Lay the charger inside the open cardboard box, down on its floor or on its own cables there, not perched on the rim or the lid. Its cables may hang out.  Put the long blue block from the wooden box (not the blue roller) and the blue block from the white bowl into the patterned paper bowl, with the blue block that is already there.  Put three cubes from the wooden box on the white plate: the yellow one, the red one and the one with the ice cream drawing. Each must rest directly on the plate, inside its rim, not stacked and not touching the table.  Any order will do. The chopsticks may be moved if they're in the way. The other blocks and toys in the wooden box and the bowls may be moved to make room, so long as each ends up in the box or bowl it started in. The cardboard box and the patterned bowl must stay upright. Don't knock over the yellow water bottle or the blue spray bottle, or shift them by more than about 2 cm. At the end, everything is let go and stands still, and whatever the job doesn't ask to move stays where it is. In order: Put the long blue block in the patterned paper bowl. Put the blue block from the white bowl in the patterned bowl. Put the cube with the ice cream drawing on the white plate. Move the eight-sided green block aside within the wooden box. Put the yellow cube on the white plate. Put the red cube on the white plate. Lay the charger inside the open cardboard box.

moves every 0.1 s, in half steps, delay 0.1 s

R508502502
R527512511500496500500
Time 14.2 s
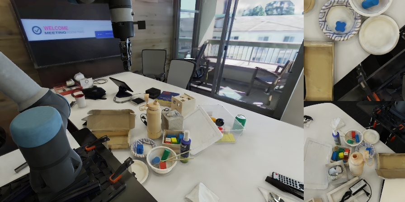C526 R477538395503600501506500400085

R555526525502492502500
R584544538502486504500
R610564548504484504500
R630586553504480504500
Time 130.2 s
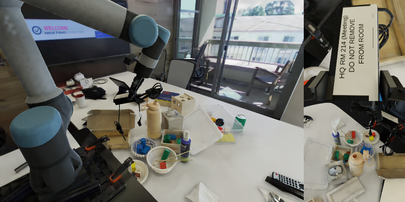C526 R476572405456590508519501598045

hold
hold
hold
hold
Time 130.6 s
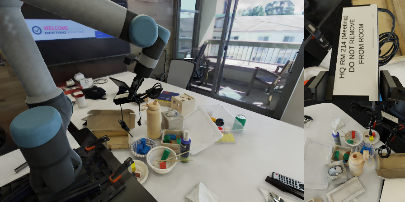C526 R476572405456590508519501598045

hold
hold
hold
hold
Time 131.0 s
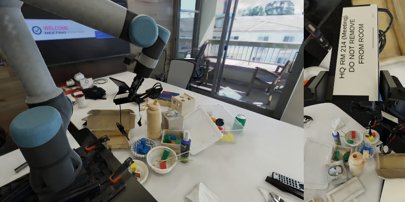C526 R476572405456590508519501598045

hold
hold
hold
hold
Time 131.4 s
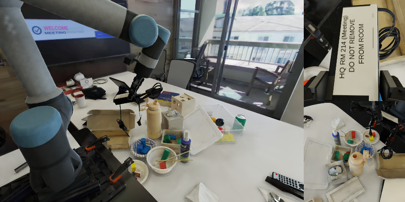C526 R476572405456590508519501598045

hold
hold
hold
hold
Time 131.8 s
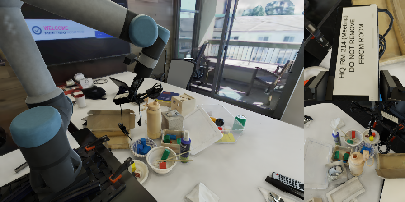C526 R476572405456590508519501598045

hold
hold
hold
hold
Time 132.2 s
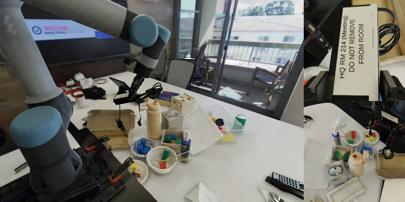C526 R476572405456590508519501598045

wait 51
R500508504
R495530514
R488562531
R478598547498500502490
R463624558
R443642561496498504490
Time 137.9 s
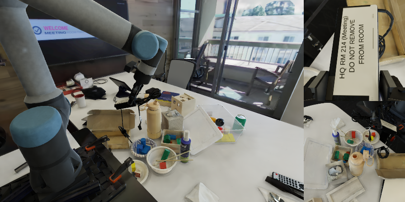C526 R473586413456590507518501598045

R421650560494498504490
R403654553494498504490
R388650542494498504490
R378638528496498504490
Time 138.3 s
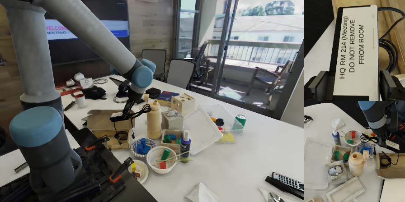C526 R461610422456589504517504598045

R375622514494498504490
R382602500494498502490
R396582493494498502490
R418560490
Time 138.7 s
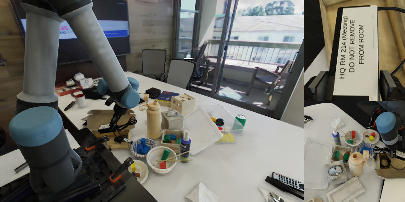C526 R438632425455589500515507599045

R446536491
R474516493
R490506496
R494502496
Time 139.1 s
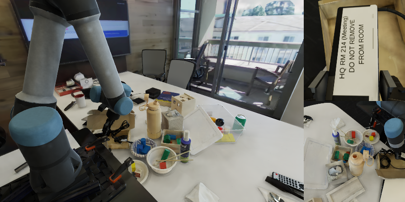C526 R432636424455589500515508599045

R494502496
R496502496
R496502496
R496502498
hold
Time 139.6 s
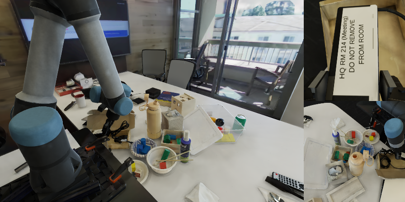C526 R431637424454589500515508599045

hold
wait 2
R498506504500496502490
R494512508500494504490
R491516512500492504490
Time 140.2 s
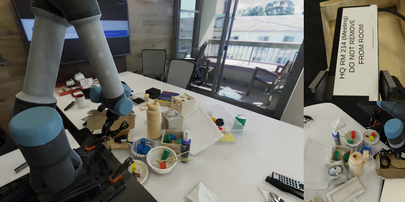C526 R430638424453588499513509599045

R489516511500492504490
R491516512500492502490
R491516512500492504490
R491516512500492502490
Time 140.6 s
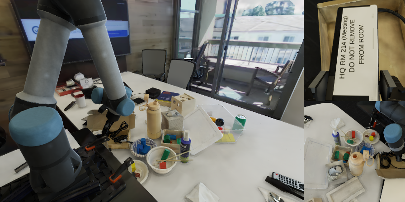C526 R429641426452587496509509599045

R491516514500492504490
R494512510500494502490
R496512508500494502490
R496512506
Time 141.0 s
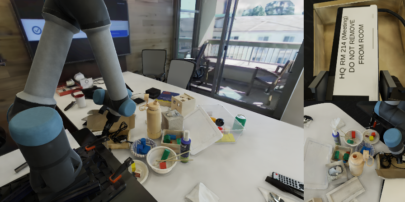C526 R427643427450586494505510599045

R496514508500494502490
R496514508
R498512508
R498512506500496500490
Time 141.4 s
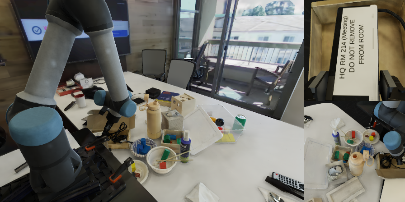C526 R426646428449586493503510599045

R498510506
R498508506
R498508506
R500506506500498502490
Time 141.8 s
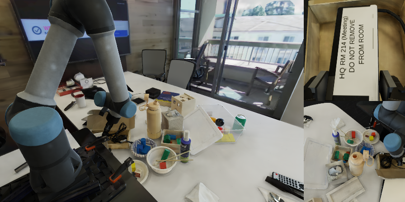C526 R426647429449586492501510600045

R498506504
R500506504
R498506504500498500490
R500504504
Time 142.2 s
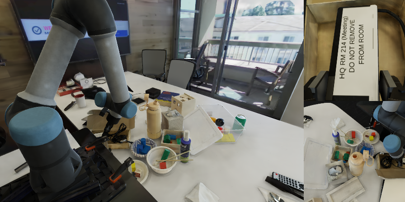C526 R425648429449585491500510599045

R500504502
R502504502
R502506502
R502506502
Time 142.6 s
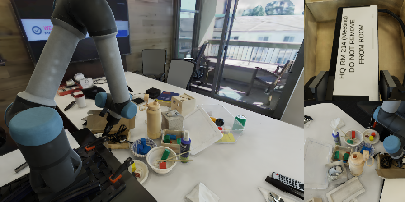C526 R425649430449585491500510599045

R500506500
R502506502
R502506502
R502506502
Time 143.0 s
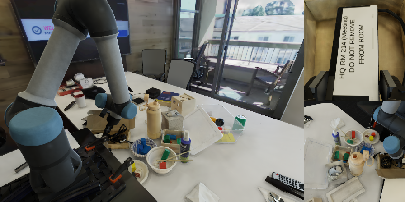C526 R425650430448585491500510599045

R500504500
hold
hold
hold
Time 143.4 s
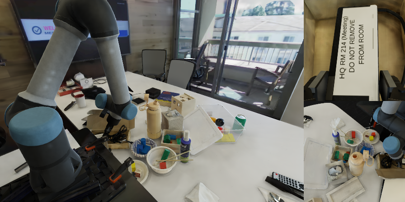C526 R425650430449585491500510599045

hold
R500502500500500500516
R500500500500500500516
R502500502500500500516
R502500502500500500507
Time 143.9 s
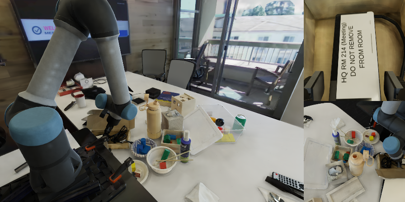C526 R425650430448585491500510599061

hold
hold
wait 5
R514468501
R528436503
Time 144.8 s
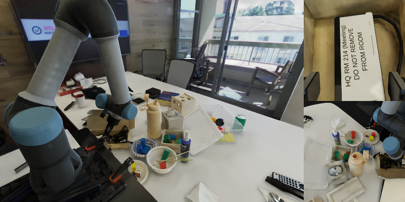C526 R426650430448585491499510599061

R530404505
R522398505
R514394505
R516394505
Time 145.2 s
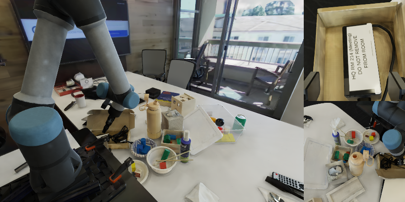C526 R429632430448585491499511599061

R516394503
R516394503
R514394503
R514394505
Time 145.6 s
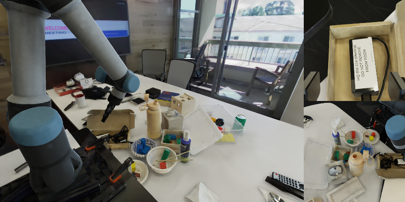C526 R431613431448585491499511599061

R512432503
R508470502
R504500500
hold
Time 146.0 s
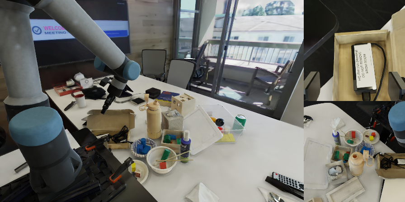C526 R432605431448585491499510599061

hold
hold
hold
hold
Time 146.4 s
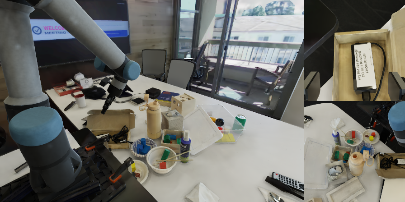C526 R433605431448585491500510599061

hold
hold
hold
hold
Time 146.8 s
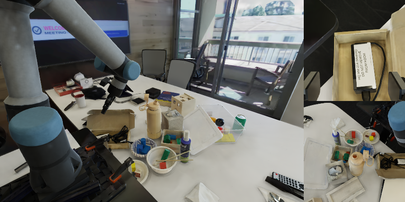C526 R433605431448585491500510599061

hold
hold
hold
hold
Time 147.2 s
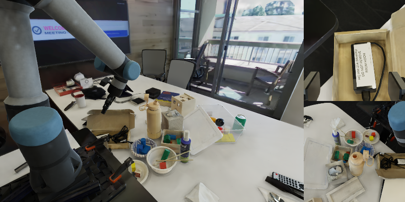C526 R433605431449585491500510599061

done
